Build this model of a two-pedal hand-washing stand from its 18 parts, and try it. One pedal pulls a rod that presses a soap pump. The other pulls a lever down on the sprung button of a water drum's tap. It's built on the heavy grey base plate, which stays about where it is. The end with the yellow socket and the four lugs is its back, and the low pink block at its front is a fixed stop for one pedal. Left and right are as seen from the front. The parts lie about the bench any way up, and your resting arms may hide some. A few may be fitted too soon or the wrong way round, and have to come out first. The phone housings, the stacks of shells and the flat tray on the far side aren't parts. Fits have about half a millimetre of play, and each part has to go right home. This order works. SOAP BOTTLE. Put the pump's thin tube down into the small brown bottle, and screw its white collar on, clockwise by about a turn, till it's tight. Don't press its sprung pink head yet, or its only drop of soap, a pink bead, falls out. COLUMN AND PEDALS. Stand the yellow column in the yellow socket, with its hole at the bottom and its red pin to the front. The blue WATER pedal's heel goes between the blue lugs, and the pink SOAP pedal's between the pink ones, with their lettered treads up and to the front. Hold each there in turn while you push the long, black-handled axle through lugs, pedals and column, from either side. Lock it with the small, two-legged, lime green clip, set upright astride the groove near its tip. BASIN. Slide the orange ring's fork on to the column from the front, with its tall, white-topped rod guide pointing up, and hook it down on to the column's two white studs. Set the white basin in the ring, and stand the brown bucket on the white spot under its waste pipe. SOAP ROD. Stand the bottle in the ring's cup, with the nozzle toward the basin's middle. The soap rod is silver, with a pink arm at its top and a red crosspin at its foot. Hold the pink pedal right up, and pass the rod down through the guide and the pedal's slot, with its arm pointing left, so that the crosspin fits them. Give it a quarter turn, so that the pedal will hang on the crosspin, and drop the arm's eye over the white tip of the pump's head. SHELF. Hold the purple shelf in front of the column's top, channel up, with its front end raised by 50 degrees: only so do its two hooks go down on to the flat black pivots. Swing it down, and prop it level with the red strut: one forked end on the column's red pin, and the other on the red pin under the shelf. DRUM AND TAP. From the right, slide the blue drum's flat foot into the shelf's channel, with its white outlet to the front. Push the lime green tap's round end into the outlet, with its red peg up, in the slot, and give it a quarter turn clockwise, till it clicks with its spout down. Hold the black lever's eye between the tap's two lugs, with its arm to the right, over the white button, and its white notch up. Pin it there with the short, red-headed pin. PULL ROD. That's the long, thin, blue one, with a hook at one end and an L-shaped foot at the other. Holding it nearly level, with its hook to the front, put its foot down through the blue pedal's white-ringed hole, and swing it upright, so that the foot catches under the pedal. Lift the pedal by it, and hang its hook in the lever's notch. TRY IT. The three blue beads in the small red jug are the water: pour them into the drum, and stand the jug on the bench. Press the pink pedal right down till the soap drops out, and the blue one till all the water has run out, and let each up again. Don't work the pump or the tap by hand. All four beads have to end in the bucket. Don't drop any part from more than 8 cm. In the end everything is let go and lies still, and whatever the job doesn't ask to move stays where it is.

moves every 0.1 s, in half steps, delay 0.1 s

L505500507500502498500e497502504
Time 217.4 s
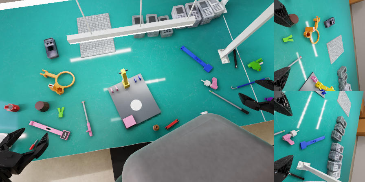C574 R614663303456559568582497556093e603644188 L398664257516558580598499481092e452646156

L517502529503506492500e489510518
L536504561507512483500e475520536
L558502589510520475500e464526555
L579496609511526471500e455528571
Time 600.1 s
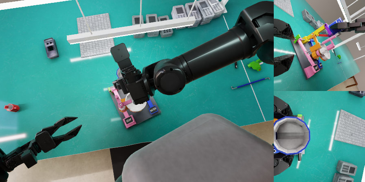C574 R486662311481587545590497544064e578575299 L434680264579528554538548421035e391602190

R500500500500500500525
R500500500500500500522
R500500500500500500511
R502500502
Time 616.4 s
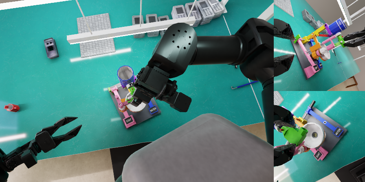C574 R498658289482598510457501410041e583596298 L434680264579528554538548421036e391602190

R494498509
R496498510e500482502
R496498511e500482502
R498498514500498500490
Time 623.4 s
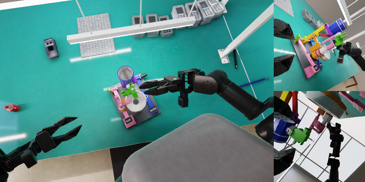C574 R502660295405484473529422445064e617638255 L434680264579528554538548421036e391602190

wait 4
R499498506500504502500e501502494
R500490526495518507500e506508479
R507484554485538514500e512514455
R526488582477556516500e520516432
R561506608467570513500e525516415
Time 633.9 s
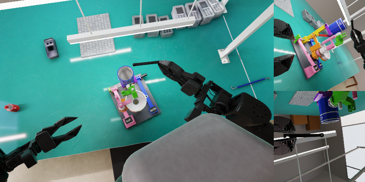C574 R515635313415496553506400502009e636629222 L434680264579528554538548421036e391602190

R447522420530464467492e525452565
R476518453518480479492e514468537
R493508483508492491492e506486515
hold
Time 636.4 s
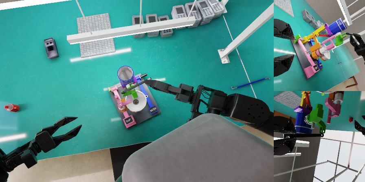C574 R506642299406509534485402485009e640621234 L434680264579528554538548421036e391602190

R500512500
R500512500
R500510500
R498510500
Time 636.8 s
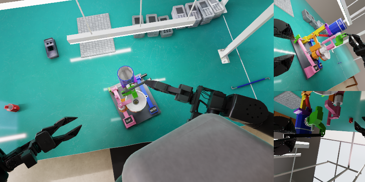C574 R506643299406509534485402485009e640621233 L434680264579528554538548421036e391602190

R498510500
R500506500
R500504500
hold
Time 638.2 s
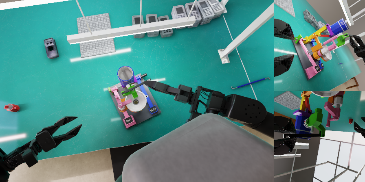C574 R506645299406509534485402485009e640622233 L433682265578529556539547421036e391603190

L479530515491488505500e504508490
L473534516491486503500e504512490
L465538512489484504500e506512487
L458542511485482506500e505508483
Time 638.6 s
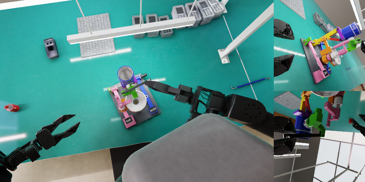C574 R506645299406509534485402485009e640622233 L428688268571535560545543422036e392605188

L450542506483480503500e505508481
L445544499483480503500e506508479
L437546489481478505500e506504475
L428544483479474504500e507500471
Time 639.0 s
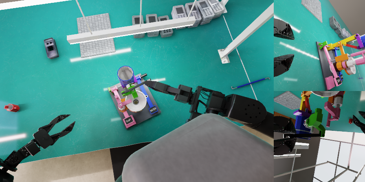C574 R506645299406509534485402485009e640622233 L417698269561545565554535424036e393606184

L424542473477474502500e507496469
L421538464476474500500e507494469
L416534455475474502500e505490468
L414528447475474502500e506484466
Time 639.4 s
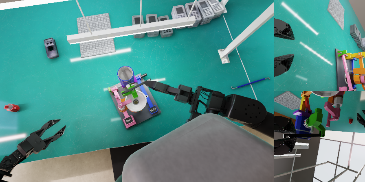C574 R506645299406509534485402485009e640622233 L403706264550556566566525429036e394606179

L415520441474472500500e505480468
L416514435476474498500e505478470
L420506433478476498500e505476472
L419500431478476498500e504472474
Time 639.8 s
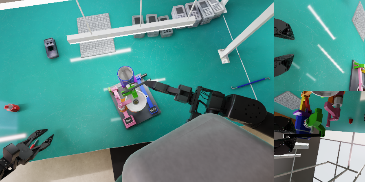C574 R506645299406509534485402485009e640622233 L384711251537569562580511441036e395601172

L426492432478478498500e504468478
L432486437480480499500e503468480
L441482443482482497500e503468484
L450478451486484498500e502470488
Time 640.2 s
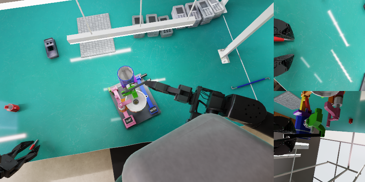C574 R506645299406509534485402485009e640622233 L370710237529578556588500453036e396596168

L455478456488486500500e502472490
L464480463488488498500e501476492
L472482473492492499500e501482496
L480486484496494499500e500486498
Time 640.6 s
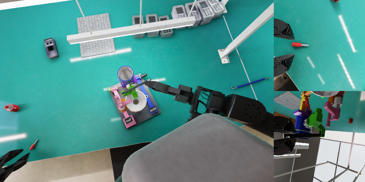C574 R506645299406509534485402485009e640622233 L362706229525582552592495462036e396591166

L488492488e500492498
L495496495e500496498
hold
hold
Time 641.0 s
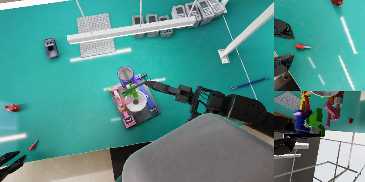C574 R506645299406509534485402485009e640622233 L360704227524582551593495464036e396590166

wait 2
L501510504500504498500
L504520511503508496500
L505526517505510497500
L506528513505510497500
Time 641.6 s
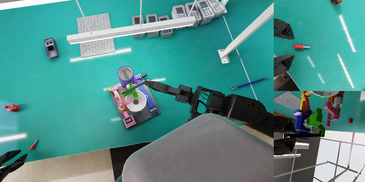C574 R506645299406509534485402485009e640622233 L360706229527581552592494461036e395592170

L505524507503508496500
L505524505
L507526507
L508524514
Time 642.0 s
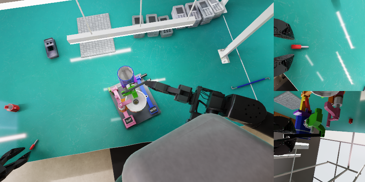C574 R506645299406509534485402485009e640622233 L361711231531579552590493457036e392596177

L507518515
L506514515
L504514513
L501508508502500500464
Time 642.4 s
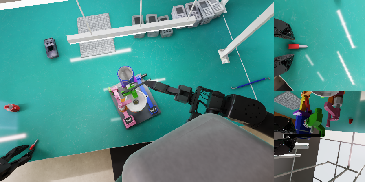C574 R506645299406509534485402485009e640622233 L363715233531580552590493457036e393599178

L499500504502498500464
L498500502500500502474
L500500500500502500490
L500500502500500500490
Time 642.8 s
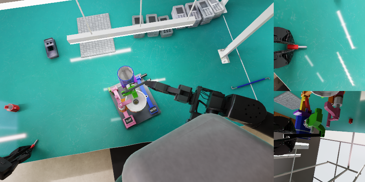C574 R506645299406509534485402485009e640622233 L363715234531579552590493457011e393600178

L498500500500498500490
L502488500
L502476500
L502474498
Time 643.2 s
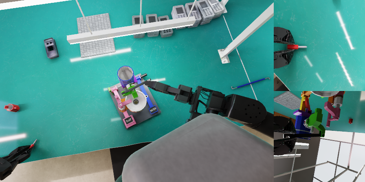C574 R506645299406509534485402485009e640622233 L362713234530579554591493458011e393598178

L505476495
L498468502
L495464507
L497478508
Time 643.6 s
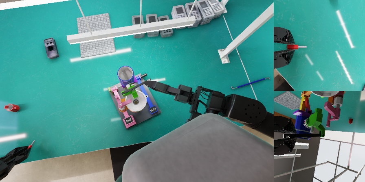C574 R506645299406509534485402485009e640622233 L363709233531580552590492457011e393594175

L497490504
hold
hold
hold
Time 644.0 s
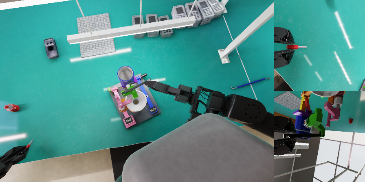C574 R506645299406509534485402485009e640622233 L363707234531579553590493458011e393593173

hold
L513502504501500496490e500500498
L547504512506498487490e503504494
L593504526511492473490e506510487
L638504536515488460490e509514481
L672492548519486448490e512520480
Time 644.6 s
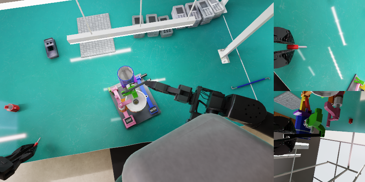C574 R506645299406509534485402485009e640622233 L376707238539572558590483461011e394594171

L698478554519482438490e514526478
L713456561520478428490e516532478
L714434563520478422490e518536481
L706416562518476420490e519540483
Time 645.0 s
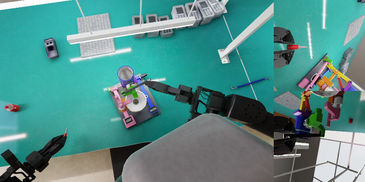C574 R506645299406509534485402485009e640622233 L410702248553545572583454468011e396598168

L688400561514476419490e519540485
L669390556510478420490e518540489
L642388549507480424490e517538493
L615394538504482432490e517536497
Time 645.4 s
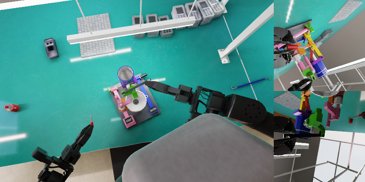C574 R506645299406509534485402485009e640622233 L451680262552502585545414474011e401607164

L586410529502486443490e513530498
L559432522501492458490e510524502
L534458514500496476490e506516501
L515484505500498490490e502506500
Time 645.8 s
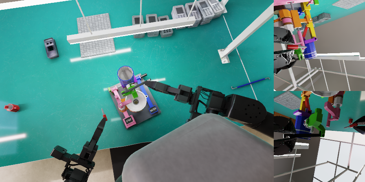C574 R506645299406509534485402485009e640622233 L466664267542484589514404476011e403612164

L502498500
hold
hold
hold
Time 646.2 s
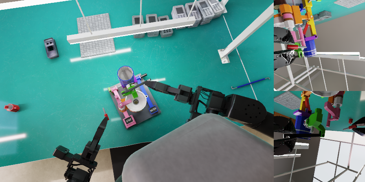C574 R506645299406509534485402485009e640622233 L467663267541483590511403476011e403613164

L505498505501498494490e506512499
L526490513500494476490e523538496
L559476524500492451490e541570499
L590458534503496436490e555592511
L609440537508502432490e560598529
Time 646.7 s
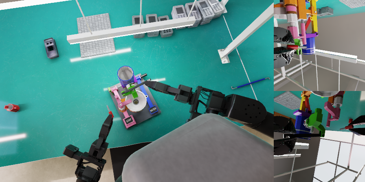C574 R506645299406509534485402485009e640622233 L475660271532474591489403476011e409622164

L604436532508508441490e552584537
L576450519507508459490e535556532
L533476508505504483490e515524517
L510496502
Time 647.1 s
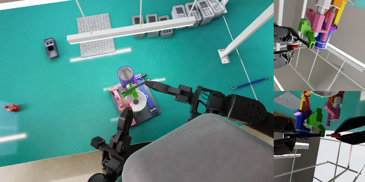C574 R506645299406509534485402485009e640622233 L491650276523460589456414473011e417636169

hold
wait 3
L500500502
L497502504500502502490
L495504505500504502490
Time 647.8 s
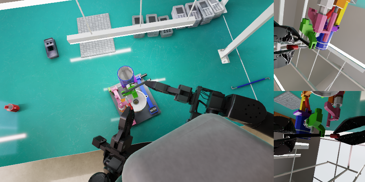C574 R506645299406509534485402485009e640622233 L492650276523460588455415473011e418637170

L495502505
L497500504
hold
hold
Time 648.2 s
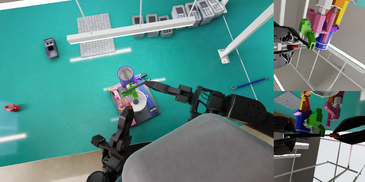C574 R506645299406509534485402485009e640622233 L492650277525460588455415474011e416636171

L497500508
L494500513
L491500515
L492500513
L494500513
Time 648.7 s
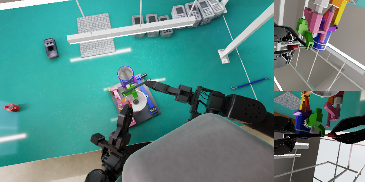C574 R506645299406509534485402485009e640622233 L491650279525460588455415474011e416636172

L494500511
L494500511
L494500509
L494498509
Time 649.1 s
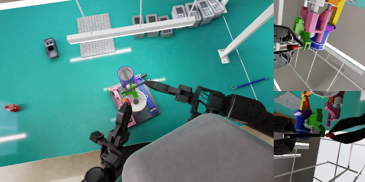C574 R506645299406509534485402485009e640622233 L490650281525460588455415474011e416637173

L497500508
L496500510
L496500510
L497500508
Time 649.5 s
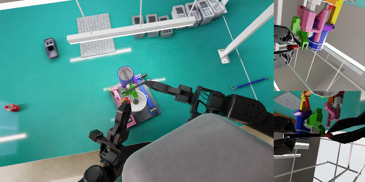C574 R506645299406509534485402485009e640622233 L489650283525460588455415474011e415637174

L497500508
L497500508
L497500508
L497500508
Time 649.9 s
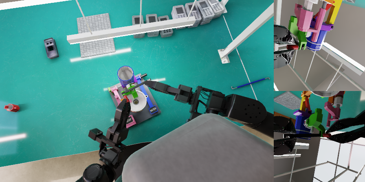C574 R506645299406509534485402485009e640622233 L488650284525460588455415474011e415637174

L497500508
L497500508
L497500506
L497500506
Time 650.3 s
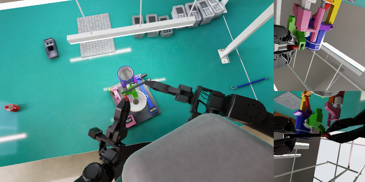C574 R506645299406509534485402485009e640622233 L488650285525460588455415474011e415637175

L497500504
L497500504
L497500504
L497500504
L497500504
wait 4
R500500500500500500526
R500500500500500500526
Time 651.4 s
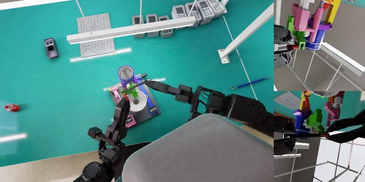C574 R506645299406509534485402485011e640622233 L487650285525460588455415474011e415637175

R501500504500502500521
R503498507500502500508
R514498500
R523498496
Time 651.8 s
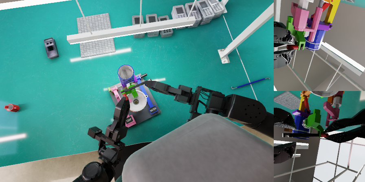C574 R506645299406509533485402485034e640621233 L487650286525460588455415474011e415637175

R528500493
R528498493
R526500492
R521500494
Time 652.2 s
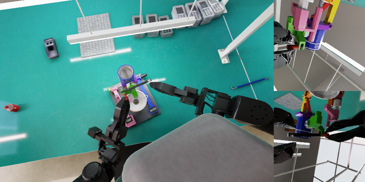C574 R511644297406509534486402485034e644614233 L487650286525460588455415474011e415637175

R519500495
R511500498 L500500498500500500526
L500500498500500500526
L500500498500500500522
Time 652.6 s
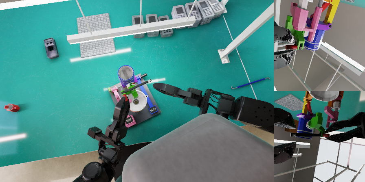C574 R514644296406509534485402485034e646609233 L487650286525460588455414474021e415637175

L502500498500500500509
hold
hold
hold
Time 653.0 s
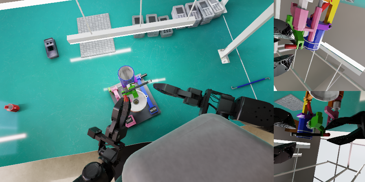C574 R514644296406509534485402485034e646609233 L487650285525460588455414474036e415637175

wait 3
L497502493
L496506489
L496508487
L496508487
L496508487
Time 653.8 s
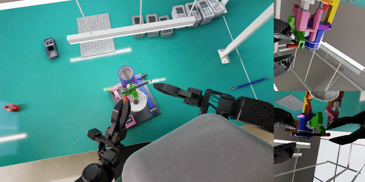C574 R514644296406509534485402485034e646609233 L487650284524460588455415473036e415636174

L498506489
L499506492
L497504491
L497506491
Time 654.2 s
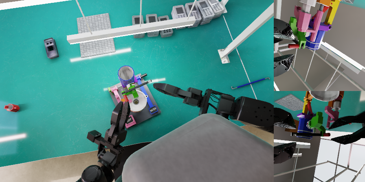C574 R514644296406509534485402485034e646609233 L486651282524460588455415474036e414636174

L499506492
L499506494
L497504493
L497504491
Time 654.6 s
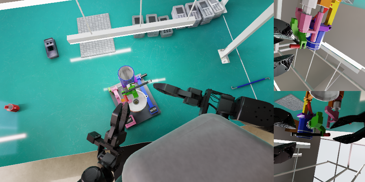C574 R514644296406509534485402485034e646609233 L486652280525460588455415474036e414635173

L497504491
L497504493
L497506493
L499506492
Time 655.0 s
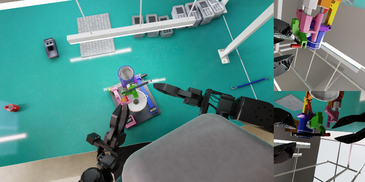C574 R514644296406509534485402485034e646609233 L485652279525460588455415474036e414634173

L499506492
L499504494
L498504498
hold
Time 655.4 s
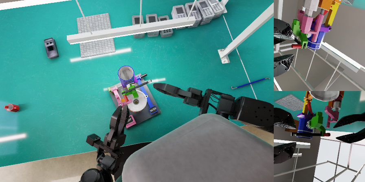C574 R514644296406509534485402485034e646609233 L485653278525460588455415474036e413633172

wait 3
L477510492503500517500e485482495
L434524472514500551500e457444489
L406530457521502577500e439416491
L425524463519504566500e447424499
